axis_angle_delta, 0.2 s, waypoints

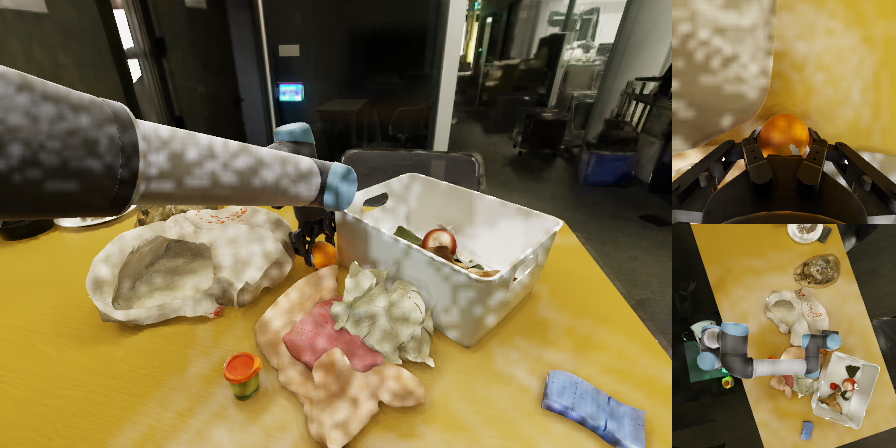R 717 -49 30, 4 -13 -99, 95 -30 8, 64. Camera 116 -335 470, 81 33 -48, 36 -93 -3

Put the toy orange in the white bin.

position: 0.0 0.1 1.3; gripper: 2.4
